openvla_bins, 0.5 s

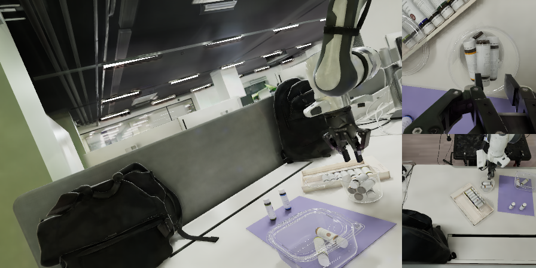R 479 75 680, 38 92 8, 42 -10 -90, 29. Camera 413, -36 -93 -5

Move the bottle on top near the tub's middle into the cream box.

129 129 127 127 127 127 88
